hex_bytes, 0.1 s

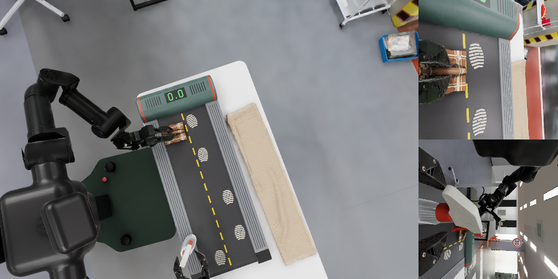R -87 1234 -299, -39 5 92, 92 0 39, 70. L -162 1378 204, 73 64 22, 27 2 -96, 12. Camera 1477, 1 99 12, 100 -1 0

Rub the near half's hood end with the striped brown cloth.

8008008008008008004237F98A38077FE7EE812FFF
